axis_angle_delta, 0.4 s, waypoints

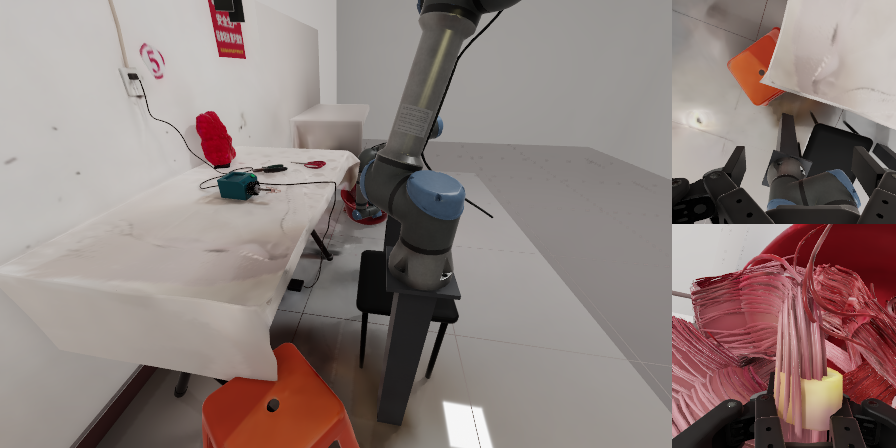R 157 -1042 225, 1 -88 -47, -33 44 -84, 31. L 334 512 1215, 0 0 -100, 31 -95 0, 86. Camera 121 932 1159, 14 -84 -52, -99 -16 0

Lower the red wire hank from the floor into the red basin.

right position: 1.2 0.8 0.2; rotation: 0.15 0.81 0.56 4.4; gripper: 0.0
left gripper: 8.7
